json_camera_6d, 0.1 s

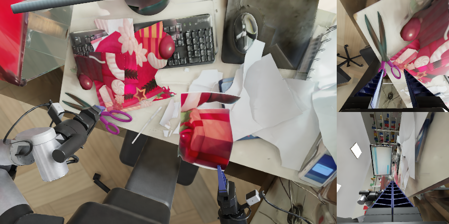R 166 180 977, -20 -94 -27, 22 -32 92, 2. L -231 10 994, 19 -35 92, 55 -74 -40, 61. Camera 950, -14 36 -92
{"right": {"position": [0.166, 0.180, 0.977], "rotation": [0.954, -0.127, -0.270, 0.219, -0.316, 0.923], "gripper": 0.002}, "left": {"position": [-0.231, 0.010, 0.994], "rotation": [-0.814, -0.578, -0.052, 0.548, -0.736, -0.397], "gripper": 0.061}}

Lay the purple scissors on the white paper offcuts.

{"right": {"position": [0.166, 0.180, 0.977], "rotation": [0.954, -0.126, -0.271, 0.220, -0.316, 0.923], "gripper": 0.000}, "left": {"position": [-0.232, 0.015, 0.997], "rotation": [-0.831, -0.555, -0.036, 0.524, -0.760, -0.385], "gripper": 0.061}}
